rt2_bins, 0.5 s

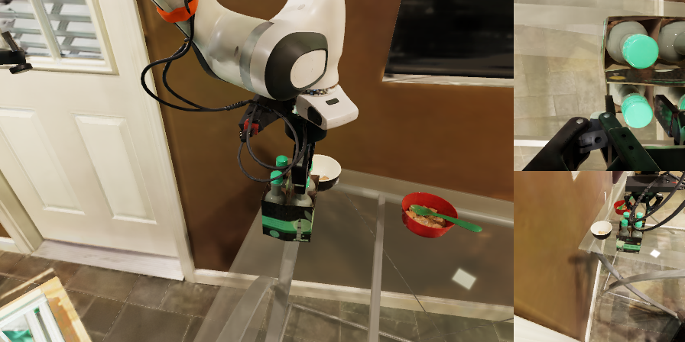R 554 5 161, 0 1 -100, 85 53 0, 43. Camera 150 -310 585, 53 58 -62, 74 -68 -1

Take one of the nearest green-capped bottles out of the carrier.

0 128 127 130 128 127 128 254
